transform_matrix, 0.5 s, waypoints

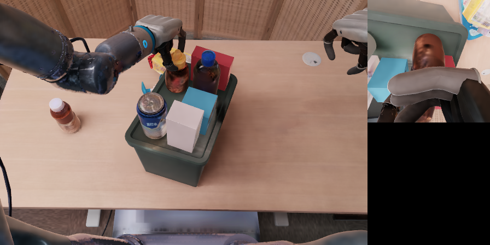R 400 -326 410, -19 7 -98, 86 49 -13, 40, tips -27 92 114, -46 129 133, -46 75 91, -54 66 71, -70 67 55. L 447 24 355, -9 -41 -91, 97 -24 1, 38, tips -4 92 120, 12 127 140, 18 75 88, 38 80 89, 57 85 83. Camera -1 -4 860, 48 1 -87, 3 -100 0
right matrix: -0.474 0.859 -0.194 0.400 0.866 0.495 0.075 -0.326 0.160 -0.133 -0.978 0.410; gripper: 0.040; thumb: -0.027 0.092 0.114; index: -0.046 0.129 0.133; middle: -0.046 0.075 0.091; ring: -0.054 0.066 0.071; little: -0.070 0.067 0.055
left matrix: 0.226 0.970 -0.094 0.447 0.880 -0.244 -0.408 0.024 -0.419 0.010 -0.908 0.355; gripper: 0.038; thumb: -0.004 0.092 0.120; index: 0.012 0.127 0.140; middle: 0.018 0.075 0.088; ring: 0.038 0.080 0.089; little: 0.057 0.085 0.083

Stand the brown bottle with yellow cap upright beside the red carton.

right matrix: -0.474 0.859 -0.195 0.400 0.866 0.495 0.074 -0.326 0.160 -0.134 -0.978 0.410; gripper: 0.044; index: -0.046 0.128 0.133
left matrix: 0.223 0.970 -0.098 0.446 0.878 -0.244 -0.411 0.024 -0.423 0.006 -0.906 0.354; gripper: 0.053; thumb: -0.004 0.089 0.123; index: 0.012 0.130 0.140
